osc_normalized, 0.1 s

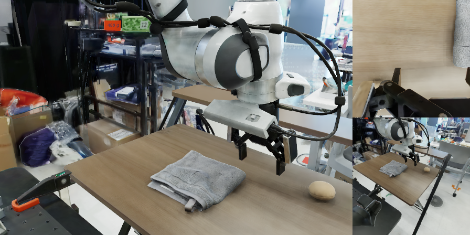R 693 -58 70, 18 -2 -98, 2 100 -1, 89. Camera 149 -350 400, 66 67 -35, 71 -70 0

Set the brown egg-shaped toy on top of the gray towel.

[0.045, -0.077, -0.004, 0.000, 0.000, 0.000, -1.00]
